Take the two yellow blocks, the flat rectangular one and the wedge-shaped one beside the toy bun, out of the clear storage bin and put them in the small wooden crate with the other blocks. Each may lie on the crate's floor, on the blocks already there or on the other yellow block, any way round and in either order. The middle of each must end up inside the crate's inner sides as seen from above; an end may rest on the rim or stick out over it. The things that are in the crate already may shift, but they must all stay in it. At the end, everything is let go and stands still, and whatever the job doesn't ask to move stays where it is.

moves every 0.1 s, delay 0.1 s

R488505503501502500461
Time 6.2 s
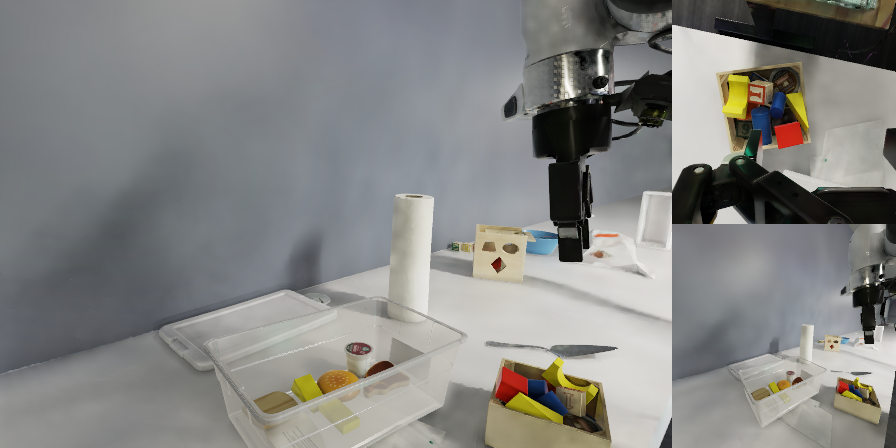C511 R570532359509599487440495420088e660456298

R476510505502503501461
R462515508503505501464
R454518508502507501474
R452517508502508501484
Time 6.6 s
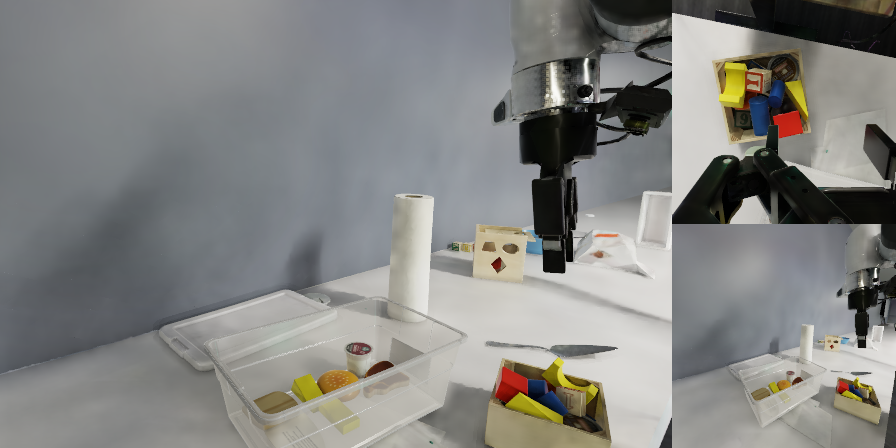C511 R564536361507599490438496422055e656455301

R450516509501508501493
R449515510502508501500
R449515510502508502500
R448515510502508502500
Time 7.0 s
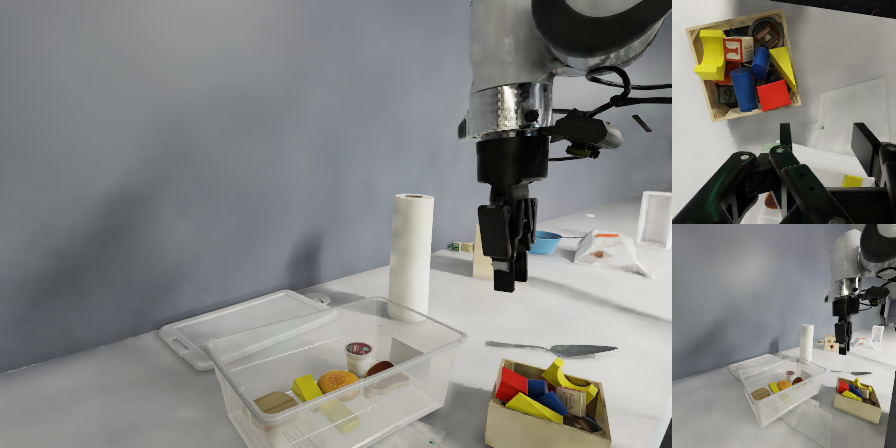C511 R551542364505600492433498425049e647451307

R448515511502509502500
R449515512502509502500
R449515513502509501500
R449516514502508501500
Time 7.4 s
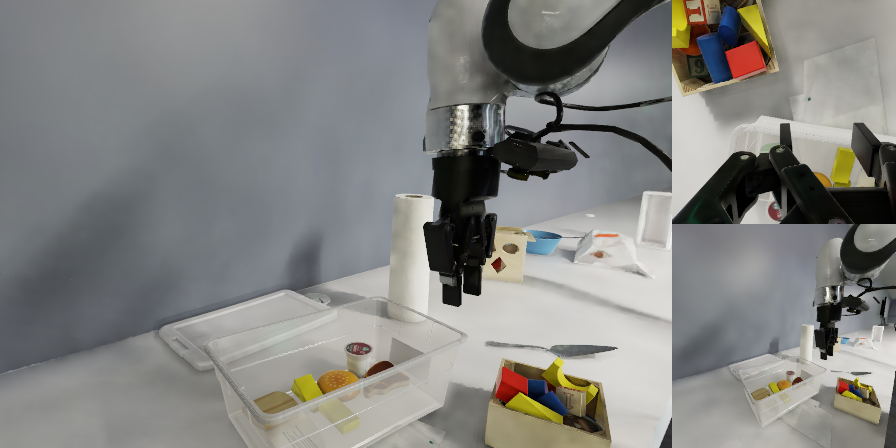C511 R537547366503600494428498430049e637449314

R450516515503508501500
R450517516503508501500
R450517517504508500500
R450517517504508500500
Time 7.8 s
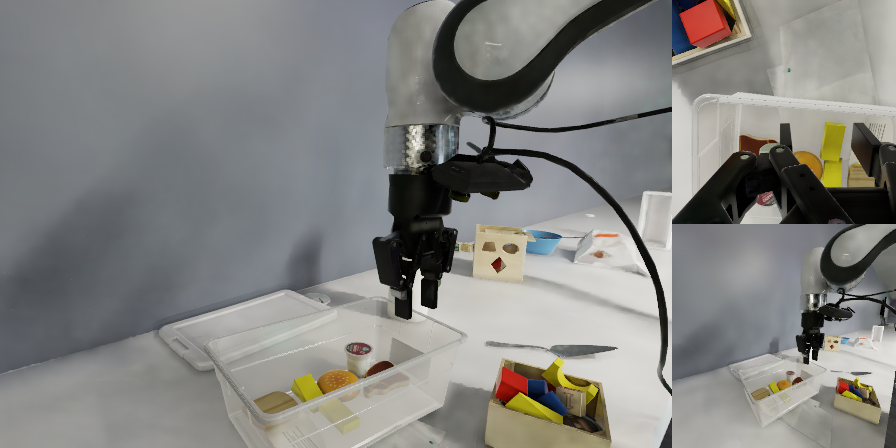C511 R524553368501600496424498435049e626450322

R452522516503507500500
R454526515503506501500
R457529514502505501500
R463535512502503500500
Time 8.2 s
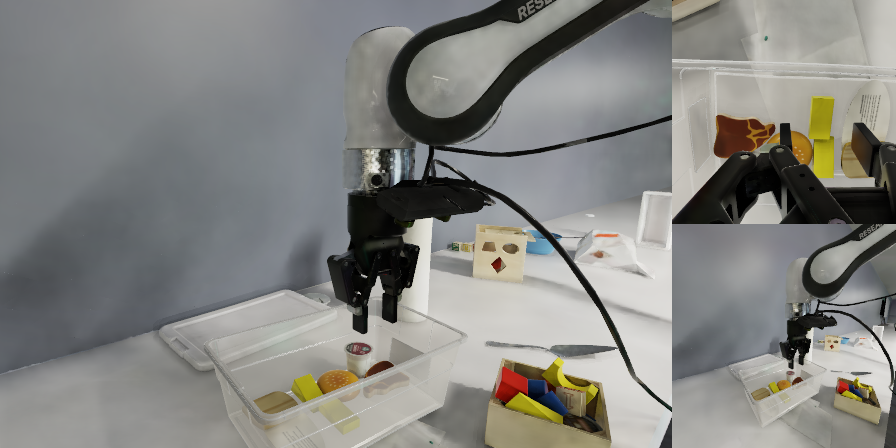C511 R512560371500600499421499439049e616452331

R469539510
R474539508
R480529506
R485524505
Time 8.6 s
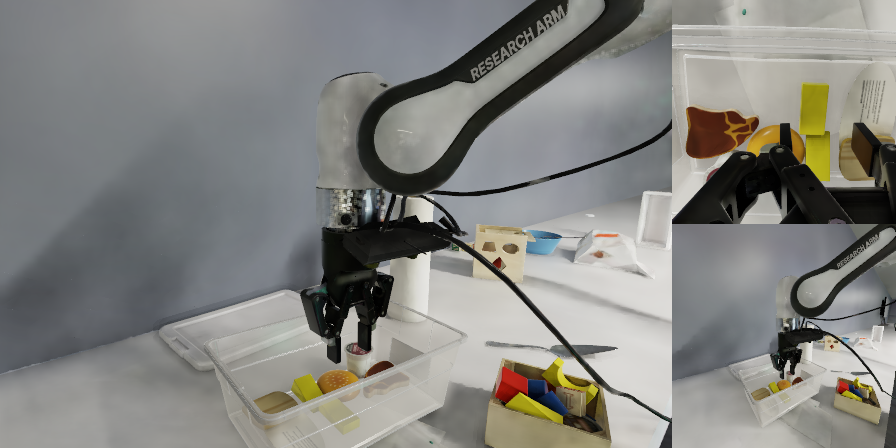C511 R506572373501600499420500440049e608455337

R489520504
R492518503
R494516503
R495514503
